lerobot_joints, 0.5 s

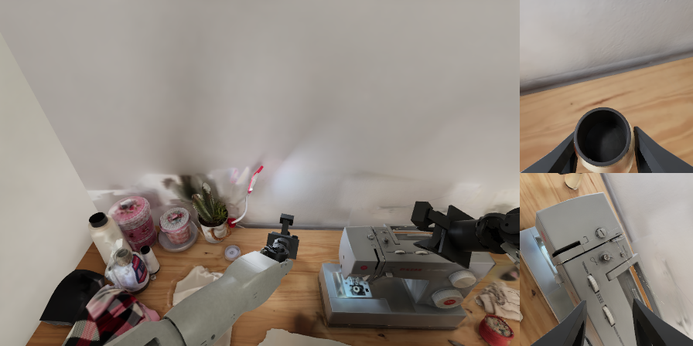R joints -3 -64 7 125 -3 -49 47, 525 -305 390, 58 24 -78, 78 -44 45, 37. L joints 36 17 -62 -67 57 18 -28, 735 -31 110, 79 -21 -57, -26 -96 0, 43. Torso joints -170. Base. Camera 153 62 857, 79 0 -61, 1 -100 1
{"right_j1.pos": -2.6, "right_j2.pos": -63.8, "right_j3.pos": 6.9, "right_j4.pos": 124.5, "right_j5.pos": -2.5, "right_j6.pos": -48.9, "right_j7.pos": 46.8, "right_grip.pos": 41, "left_j1.pos": 36.4, "left_j2.pos": 16.6, "left_j3.pos": -61.8, "left_j4.pos": -66.6, "left_j5.pos": 56.5, "left_j6.pos": 17.6, "left_j7.pos": -28.3, "left_grip.pos": 48, "t1.pos": -170.0, "forward.pos": 0.0, "left.pos": 0.0, "turn_left.pos": 0.0}

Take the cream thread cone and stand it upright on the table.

{"right_j1.pos": -17.6, "right_j2.pos": -66.7, "right_j3.pos": 20.6, "right_j4.pos": 118.2, "right_j5.pos": 5.7, "right_j6.pos": -47.4, "right_j7.pos": 57.7, "right_grip.pos": 34, "left_j1.pos": 36.0, "left_j2.pos": 16.0, "left_j3.pos": -62.2, "left_j4.pos": -65.0, "left_j5.pos": 56.3, "left_j6.pos": 16.6, "left_j7.pos": -27.6, "left_grip.pos": 31, "t1.pos": -170.0, "forward.pos": 0.0, "left.pos": 0.0, "turn_left.pos": 0.0}
